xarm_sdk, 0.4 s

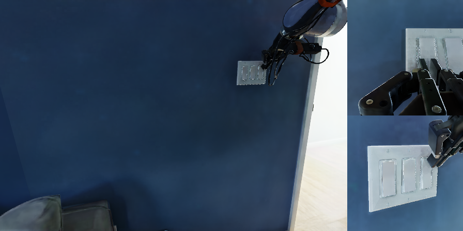R 675 -250 425, 68 -22 -70, 32 95 0, 13. Camera 182 572 397, 84 -50 -23, -52 -85 -4
arm.set_servo_cartesian([675.4, -250.3, 424.8, 180.0, 45.4, 161.6])
arm.set_gripper_position(122)

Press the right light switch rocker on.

arm.set_servo_cartesian([607.9, -225.6, 469.7, 179.8, 45.1, 162.3])
arm.set_gripper_position(692)
